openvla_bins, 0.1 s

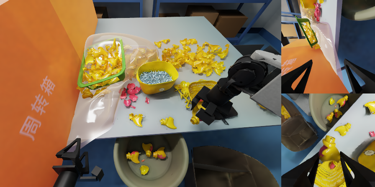R 230 74 433, -14 63 76, -73 -59 35, 57. L -228 211 430, -2 -54 84, 0 84 54, 89. Camera 520, 1 -57 -82

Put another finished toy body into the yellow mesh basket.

142 116 135 131 127 129 45 128 128 128 128 128 128 252
